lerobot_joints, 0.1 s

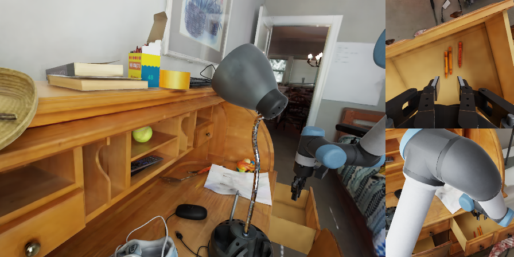R joints -246 -57 115 -152 -91 134, 342 -452 180, 0 -7 -100, 34 94 -6, 28. Camera 459 477 645, 38 -89 -26, -91 -41 10
{"j1.pos": -246.0, "j2.pos": -57.0, "j3.pos": 115.4, "j4.pos": -151.7, "j5.pos": -91.3, "j6.pos": 133.9, "grip.pos": 33}

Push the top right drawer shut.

{"j1.pos": -253.3, "j2.pos": -61.0, "j3.pos": 123.2, "j4.pos": -156.4, "j5.pos": -82.8, "j6.pos": 124.8, "grip.pos": 24}
